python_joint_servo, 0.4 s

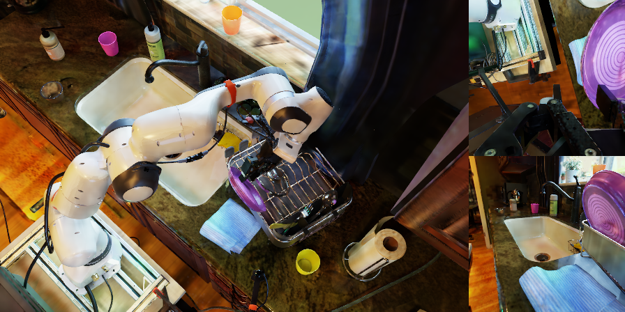R joints -23 30 -8 -66 -4 59 75, 447 -280 300, -59 20 -78, 74 -26 -62, 43. Camera 45 -585 1409, 34 31 -89, 68 -74 1
arm.servo_j([-0.400, 0.519, -0.144, -1.159, -0.068, 1.030, 1.318])
arm.gripper.move(0.043)

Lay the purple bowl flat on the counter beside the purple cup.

arm.servo_j([-0.397, 0.579, -0.112, -1.099, -0.074, 1.021, 1.326])
arm.gripper.move(0.044)
